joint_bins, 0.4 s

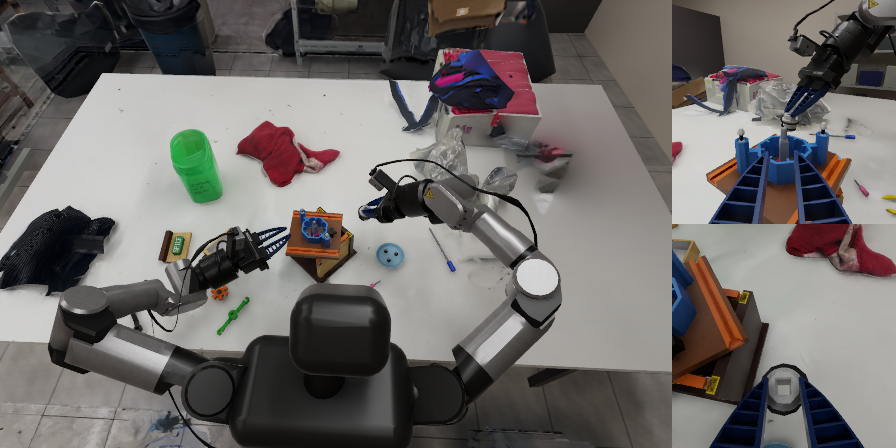R joints -104 -74 83 -87 51 -50 60, 512 -92 164, 35 62 -71, 86 -51 -2, 26. L joints 67 119 42 -126 -111 48 -104, 393 133 200, 54 -84 9, -84 -54 5, 21. Camera -130 -32 1051, 55 3 -83, 5 -100 0

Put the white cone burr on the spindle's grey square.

114 126 133 112 138 134 156 0 128 128 128 128 128 127 128 53
